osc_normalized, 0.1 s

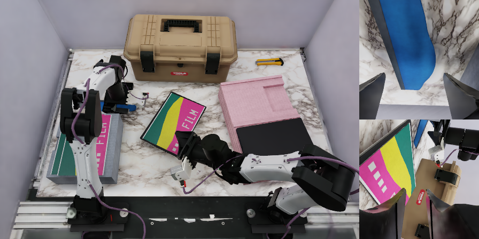R 233 25 129, 43 82 -38, 18 34 92, 32. L 435 301 30, 6 0 -100, -100 7 -6, 84. Camera -156 25 960, 49 0 -87, 0 -100 0

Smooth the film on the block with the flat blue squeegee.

[-0.021, 0.031, -0.025, -0.012, 0.010, -0.006, 0.72, 0.001, -0.001, -0.007, 0.000, 0.000, 0.000, -1.00]
